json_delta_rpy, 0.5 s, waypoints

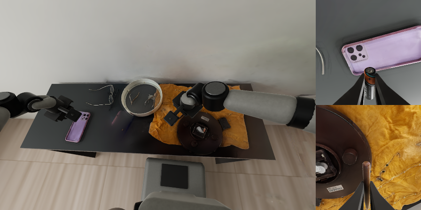R 394 -14 90, 0 0 -100, 66 75 0, 8. L 345 509 87, 1 1 -100, -94 33 0, 13. Base. Camera 158 42 631, 44 11 -89, 10 -99 -7

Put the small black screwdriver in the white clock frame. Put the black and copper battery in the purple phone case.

{"right": {"position": {"x": 48.0, "y": 133.2, "z": 4.5}, "rotation": {"roll": -0.2, "pitch": 0.0, "yaw": 12.0}, "grip": 0.00}, "left": {"position": {"x": -4.4, "y": 6.1, "z": -59.6}, "rotation": {"roll": -0.6, "pitch": -0.1, "yaw": 0.9}, "grip": 0.00}}
